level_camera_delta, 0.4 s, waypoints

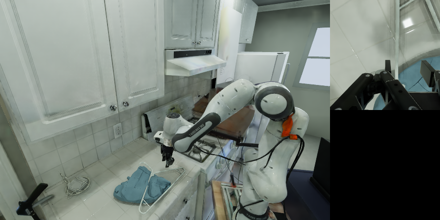R 4 660 748, -12 99 11, 41 15 -90, 48. Camera 777, 0 38 92, 100 0 0

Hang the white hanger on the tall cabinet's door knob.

R499512508501499501499
